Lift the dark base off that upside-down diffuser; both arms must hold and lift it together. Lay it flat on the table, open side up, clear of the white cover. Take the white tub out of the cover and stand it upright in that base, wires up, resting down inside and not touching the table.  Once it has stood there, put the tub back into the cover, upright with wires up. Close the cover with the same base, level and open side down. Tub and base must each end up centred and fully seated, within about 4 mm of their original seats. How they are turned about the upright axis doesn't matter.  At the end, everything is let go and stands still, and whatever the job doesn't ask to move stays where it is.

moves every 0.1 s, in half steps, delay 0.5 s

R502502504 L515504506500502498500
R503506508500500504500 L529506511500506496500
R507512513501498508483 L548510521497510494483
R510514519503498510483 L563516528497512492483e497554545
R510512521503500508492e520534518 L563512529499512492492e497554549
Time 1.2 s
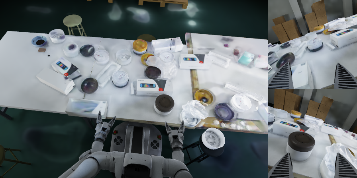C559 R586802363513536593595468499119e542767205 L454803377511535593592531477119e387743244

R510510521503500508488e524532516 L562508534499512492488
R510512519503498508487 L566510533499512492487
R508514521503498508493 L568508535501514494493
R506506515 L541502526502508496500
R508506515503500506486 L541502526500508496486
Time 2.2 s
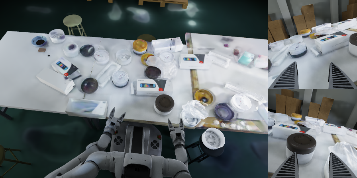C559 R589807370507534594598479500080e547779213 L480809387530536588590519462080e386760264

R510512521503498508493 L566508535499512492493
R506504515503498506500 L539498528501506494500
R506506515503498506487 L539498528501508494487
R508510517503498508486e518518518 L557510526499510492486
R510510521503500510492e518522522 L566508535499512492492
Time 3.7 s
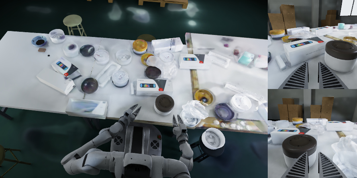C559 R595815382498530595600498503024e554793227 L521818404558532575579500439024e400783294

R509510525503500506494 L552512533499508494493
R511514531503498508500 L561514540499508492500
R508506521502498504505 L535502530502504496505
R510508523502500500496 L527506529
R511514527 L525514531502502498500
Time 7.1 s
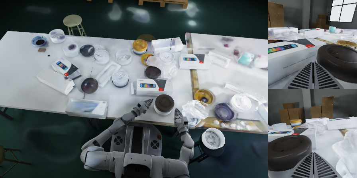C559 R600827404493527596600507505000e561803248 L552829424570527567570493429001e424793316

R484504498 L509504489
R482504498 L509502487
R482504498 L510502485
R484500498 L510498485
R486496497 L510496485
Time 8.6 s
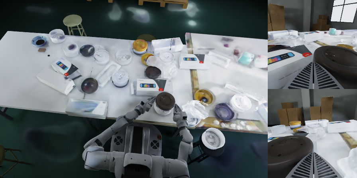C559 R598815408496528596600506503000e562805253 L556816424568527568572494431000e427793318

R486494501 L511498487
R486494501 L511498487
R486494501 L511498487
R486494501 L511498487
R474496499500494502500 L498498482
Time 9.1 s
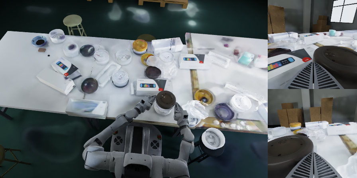C559 R598811408496528596600506503000e562805254 L556812424568527568572494431000e426793318

R459496496500494502500 L484500480496502498500
R435502491500492504500 L459506472496498498500
R422508486500490504500 L444510466496496498500
R428506487500490504500 L452512463
R428504487500490502500 L452510463498498498500
R422502488500490502500 L444508464498496498500
R420502486500490504500 L444510462
R420504486500490504500 L444510462496498498500
R420504484500490502500 L443510460498496498500
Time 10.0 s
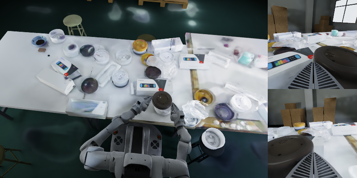C559 R587812407491528596600506507000e560804250 L544812421565528571574494434000e419792312

R422504486500492502500 L448510461498496498500
R422504486500492504500 L446512461496496498500
R418502485500490504500 L442510462496496496500
R422502484498490504500 L446512461
R422504484498490502500 L447514459496498498500
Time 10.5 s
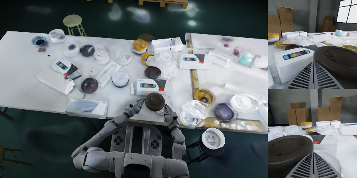C559 R571812404486528595599505514000e557802244 L527813416561527575578494438000e408788301

R420508484498490502500 L445514460496496498500e469472439
R424508484500490504500 L448512461e476474440
R426514486500490504500 L450520461498498498500
R424524484498490502500 L450528461498496498500
R428526485498492502500 L454530463
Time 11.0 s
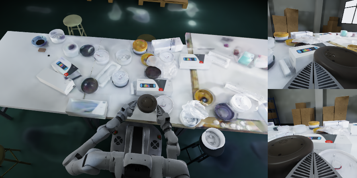C559 R555813402480528594598506519000e554800239 L510814412556527578582494443000e399782288

R428532485498492502500 L454536465496498498500
R426538484498490502500 L452542465496498498500
R430538483498490504500 L454544467498498498500
R432544485500492504500 L459548470498498498500
R434550487500492502500 L461552472
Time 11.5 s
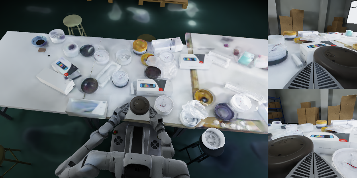C559 R539817399475528593597506525000e552798235 L494818406552527581585494448000e393776276

R444544486498492502500 L469544475498500498500
R461552490498494504500 L486552481
R471558495 L499558488
R477554494 L503554492
R481542496 L508540495
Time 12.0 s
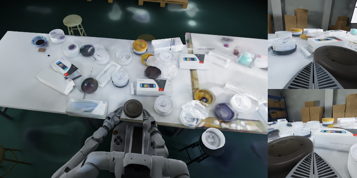C559 R525827397470527592595505529000e551797233 L480828401548527583587493452000e392773267

R484536498 L512534495
R486530499 L514528495
R488524499 L515520494
R490516499 L517514494
R490512497 L517510494
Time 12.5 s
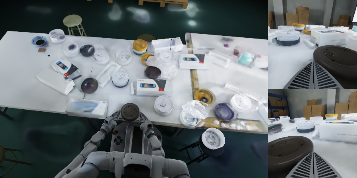C559 R521840396469528591595506531000e551797234 L476842399548528583588493452000e394775266

R490510497 L517508492
R490510497 L517508492
R492510499 L517508492
R492508499 L517504492
R492506499 L517504492
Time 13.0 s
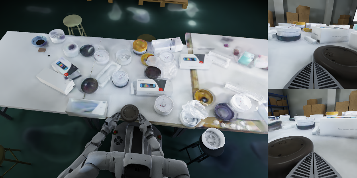C559 R521846396469528591595506531000e551798236 L475848400547528584588493453000e397779267

R492508497 L517506492
R492506497 L517504492
R490504497 L517504490
R490504497 L517504490
R492504497 L517504490
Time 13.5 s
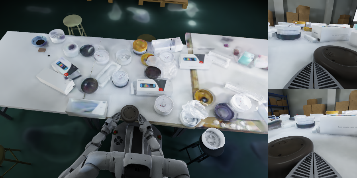C559 R521848396468528591595506531000e551798236 L475850400547528584588493453000e398780267

R491504495 L517504490
R491504495 L517504488
R491504495 L517504488
R489504495 L517504488
R489504495 L517504488
R491504495 L517504488
R491504495 L517504488
R494504497 L513502491
R498504498 L509502491
R506496497498498502514 L501502492498502496500
R510488499498498502506 L493500493497500494500
R510460499498498502508 L490496483492498485500
R508442495 L491494473489498475500
R510460495 L494496481494498483500
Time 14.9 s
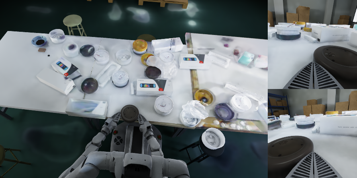C559 R521848396469527591595506531000e552798236 L476850400548527584588493452000e398780267

R507462493498502500506 L494500479492496485500
R505448493498502500506 L493496473490494477500
R503446494 L495494472492496479500
R508446495498500500508 L495494468489496475500
R514440497498500498507 L492494465487494469500
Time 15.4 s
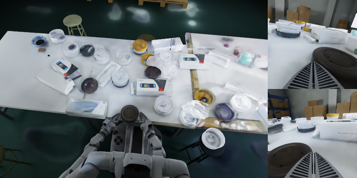C559 R522838397466526590594507533006e552797235 L475849396551525582586480453001e398779264

R514458499498500498505 L495498472492496479500
R537482508498498498508 L495496476492496481500
R562492518498498496508 L493494473489494475500
R554490518498498498505 L495496472490496479500
R552496521498498498508 L500500478492498481507
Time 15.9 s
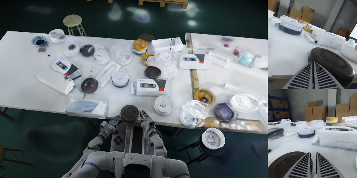C559 R523823396467527590594507532016e552797234 L474848389553521582581458459001e398778259

R563502524498498498507 L502500482492496479507
R571504527498498496500 L502504482490496477505
R544504515 L503506486492498485500
R544504515500498498508 L505508489493498487508
R558508520498496498508 L509508489490496481508
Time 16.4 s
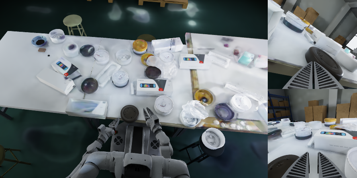C559 R536820400466529589594505534028e557800239 L474846383554516583572440465003e399777254

R573504526498498498505 L511508489488496477506
R544502517 L507506493492498485500
R544504517498498498507 L508504495494498485509
R558506520498496498507 L510504495492498479509
R575506526498498496505 L511506493490496477506
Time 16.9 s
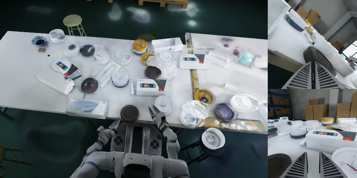C559 R548821404464531588593503536036e563803246 L475846381554514583563428470010e401778253

R546502517 L508504495493498487500
R546500519500498498507 L510504495492498485509
R554504518500498500507 L510502495492498479509
R561500522500500498500 L511504493492498479506
R540498516 L508504495495498486500
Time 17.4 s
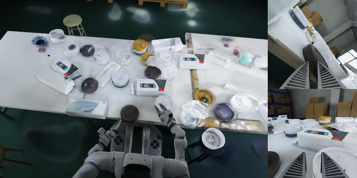C559 R562822409463533587592502539043e571805254 L477847379554510583551417477019e403780252

R534498513500498498500 L512506495492496481509
R531500511 L513504493489496473509
R529498509 L511504493490498477505
R515498504 L511504493490496477510
R506498501 L513504493489496473509
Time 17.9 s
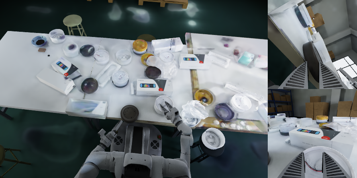C559 R573823414463534586592500540049e577805260 L480848378554507584540410482028e406782251

R504498502 L513504493492498477506
R504498502 L510504495492498483509
R504498500 L510504495492498483509
R504498500 L510504495492498483505
L510502495494498483500
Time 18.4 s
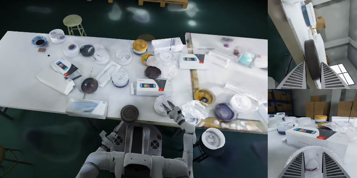C559 R577823415462534586591499541049e580805263 L483848376552503585520402492043e408784251

L508500495494498485500
L506502495495498486500
L504502498495498492500
hold
hold
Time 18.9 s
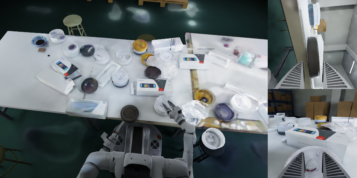C559 R577823415462534586591500541049e580805263 L485849375551500586505400497051e411786250

hold
hold
hold
hold
L505498508
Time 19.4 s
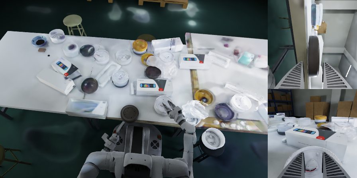C559 R578823415462534586591500541049e580805263 L486849374550500587500400500051e412787250

L508498515
L515494529
L520494538
L518492534
L513494527
L507498513
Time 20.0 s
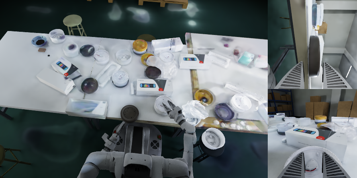C559 R578823415462534586591500541049e580805263 L486850375550501587500400501051e412788251

L505500506
L502502502500500500492
L500502502500500500492
L500500500500500500484
L500500500500500500484
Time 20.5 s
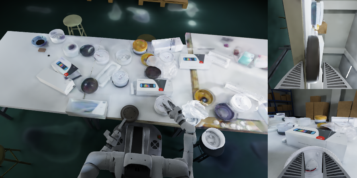C559 R578823415462534586591500541049e580805263 L489848382550500587500400500051e414790253

L500500500500500500484
L500500500500500500484
L500500500500500500492
L500500500500500500492
L500492500500500500492
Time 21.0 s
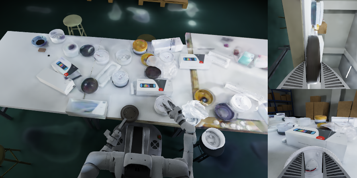C559 R578823415462534586591500541049e580805263 L490848382550500587500400500036e414790254

L500486500
L498452500
L496424500
L498400498
L498394496
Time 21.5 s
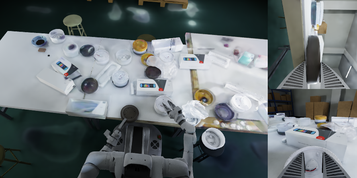C559 R578823415462534586591500541049e580805263 L490848382550500587500400501036e414789253

L498412496
L498434496
L496466498
L496486498
L494498501
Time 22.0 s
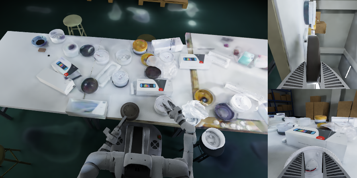C559 R578823415462534586591500541049e580805263 L490830382550500587500400501036e411785247

L494496503
L494496503
L494496503
hold
hold
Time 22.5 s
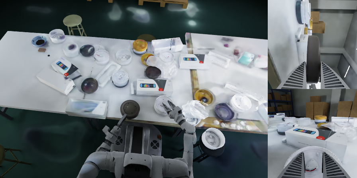C559 R578823415462534586591500541049e580805263 L490822381550500587499400501036e409780243

hold
hold
R500500500500504500500 L500500500510500517490
R500500500500508500500 L500500500519500532490
R498504500498512500500 L502498500532502555490
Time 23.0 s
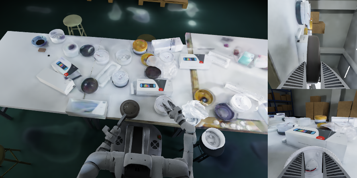C559 R578823415462534586591500541049e580805263 L490822382550500587500400501036e408780243

R494506501498516500500 L504500500542502570490
R494506499500518500500 L500498500549500579490
R494506499500518500500 L498500502549498583490
R494506499498516500500 L496500502549498583490
R494504499498516502500 L498500502549500583490
R496504498500518502500 L498500502549500585490
R496504498500518500500 L500500502551500585490
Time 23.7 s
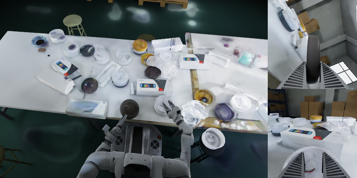C559 R578822416472534590595499530049e574806261 L490822381551500586549417471036e408780244

R496504498500518500500 L496500502551500585490
R498502500500518500500 L496500504551498583490
R496504498498518500500 L496498504551498585490
R496504498498518500500 L496500504549498583490
R498502500500514502500 L494500505549498583490
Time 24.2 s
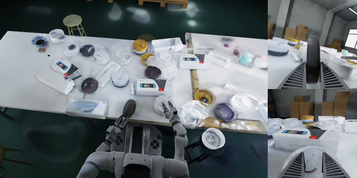C559 R578823416486534593599500515049e564806257 L490823381551500586586493449036e408781245

R498504500500512502500 L496500502549498585490
R498504500500506500500 L494500503547498582490
R498504498 L492498503544498578490
R500504498 L494500503535498561490
R502506500 L498498502527498543490
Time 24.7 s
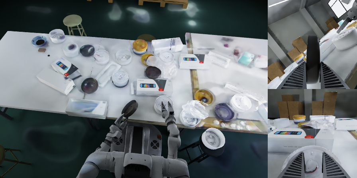C559 R578824416499534594600500501049e555805256 L489822382551500586558574466036e407781246

R502506500 L498516500514500523490
R502504500 L498534500505500508490
R502504500 L500560502
R502504500 L500570504
R502504498 L499558506
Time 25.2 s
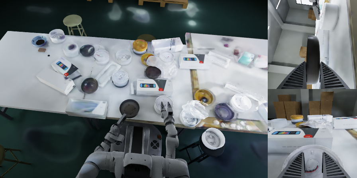C559 R577826416501534594600501499049e553804255 L489823382550500586502600498036e407780246

R502504498 L499556506
R502504500 L498564504
L498554504
R502502500 L500536504
R502502500 L502528502
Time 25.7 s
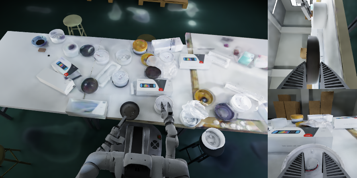C559 R577827416501534594600500499049e553804255 L489836382551501586500600499036e408784251

R502504500 L502522502
R502504500 L502516502
L504508502
L504504500
L504502500500500500520
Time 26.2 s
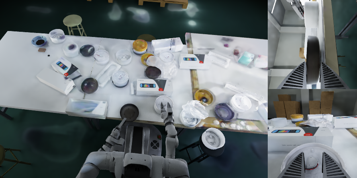C559 R577827416501534594600500499049e553804255 L488846382550501586500600499036e411788255

L504502500500500500520
L504502500500500500516
L504502500
hold
hold
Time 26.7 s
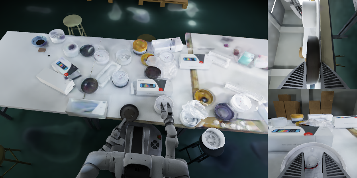C559 R577828416501534594600500499049e553804255 L488848382550501587500600499039e411789256

hold
L497500492
L492500485
L490502479
L488500479
L486498483
L487498487
L489496491
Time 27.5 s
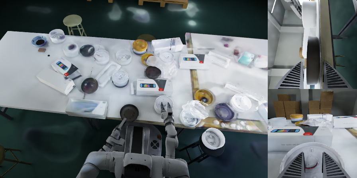C559 R578828416501534594600500498049e553804255 L488849381550501587500600499054e411789256

L489496493
L489496493
L489498491
L489498493
L492498497
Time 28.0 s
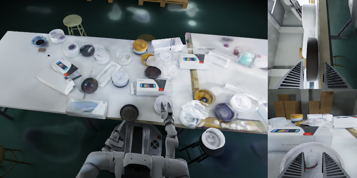C559 R578828416501534594600500498049e553804255 L486849377550501586500600499054e410787254

L494496501
L494496501
L494498501
hold
hold
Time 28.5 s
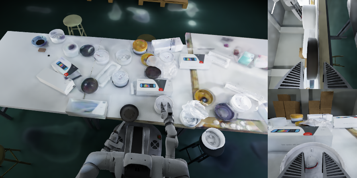C559 R578828416501534594600500498049e553804255 L485849375551501586500600499054e409786253

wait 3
R500504500
R498508498
R498516498
R500518498
R500516498
R500514498
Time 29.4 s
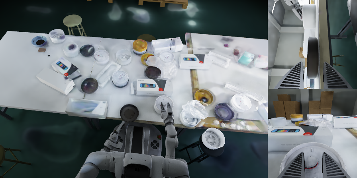C559 R578828416501534594600500498049e553804255 L485849375550500586500600499054e409786253

R500516500
R500512500
R500510500
R500508500
R500506500
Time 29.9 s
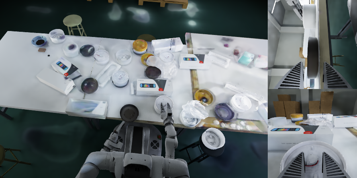C559 R577830416501534594600500498049e552804254 L485849375550500587500600499054e409786253

R500504498
R500504498
hold
hold
hold
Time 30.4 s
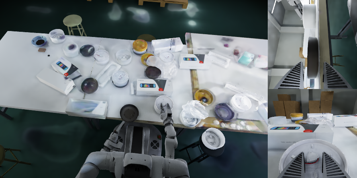C559 R577832416501534594600500498049e552804254 L485849375550500587500600499054e409786253

R500504500
R500504500
R500506500
R500506500
R500506500
R500506500
R500506498
R500506498
R500506498
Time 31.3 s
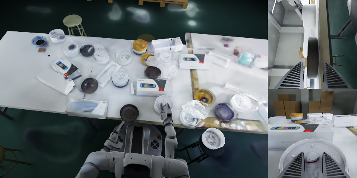C559 R577832416501534594600500498049e552804254 L485849375550500587500600499054e409786253

R500506498
R500506498
R500506498
R500502498500500500495
R500500498500500500495
R500500500498500500491
R502500500498500500491
R502500500500500500491
R500500500500500500491
R500500500500500500491
R500500500500500500495
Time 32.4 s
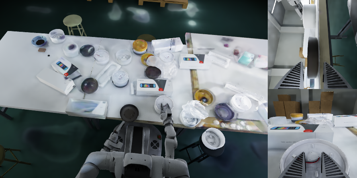C559 R577832416501534594600500498042e552804254 L485849375550500587500600499054e409786253

R500500500500500500495
R500494500500500500495
R500490500500500500506
R500478500
R500468502
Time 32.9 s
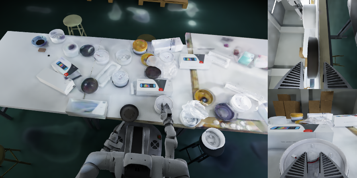C559 R577832416501534594600500498033e552804254 L485849375550500587500600499054e409786253

R500450504
R500434504
R500418504
R498412504
R498426504
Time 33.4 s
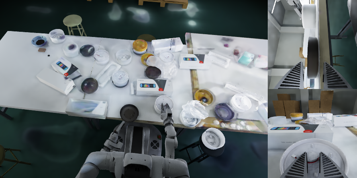C559 R577830416502535594600500498033e552804254 L485849375550500587500600499054e409786253

R498442504
R498466504
R498482504
R498492504
R498492502
